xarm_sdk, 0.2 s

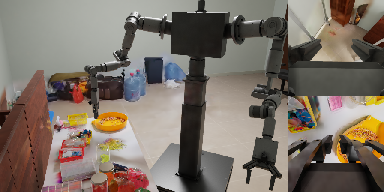R 276 -678 136, 0 -1 -100, -90 -44 0, 19. L 699 463 223, 74 -1 -67, -2 -100 0, 74. Base. Camera 1671 422 930, -84 -42 -34, -45 89 0
right.set_servo_cartesian([275.6, -678.4, 136.4, 179.9, -0.4, -63.8])
right.set_gripper_position(216)
left.set_servo_cartesian([699.0, 463.2, 223.3, -179.7, -47.8, -1.4])
left.set_gripper_position(850)
base.move(0.0, 0.0, 0.0)

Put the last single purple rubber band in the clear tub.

right.set_servo_cartesian([277.5, -631.8, 109.0, 180.1, -0.2, -75.9])
right.set_gripper_position(228)
left.set_servo_cartesian([698.9, 463.4, 223.3, -179.8, -47.8, -1.3])
